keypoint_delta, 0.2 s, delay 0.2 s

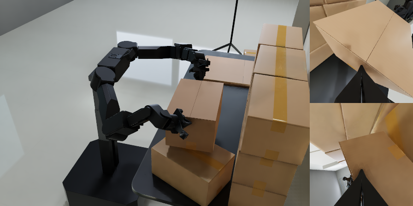R 161 877 1121, 80 43 42, -45 89 -3, 0. L 261 888 1493, 5 61 -79, -92 -27 -27, 0. Base. Camera 1297, 0 56 83, 100 0 0

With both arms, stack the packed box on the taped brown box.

R500500500500500500500500500 L500500500500499500500499500 B498481477
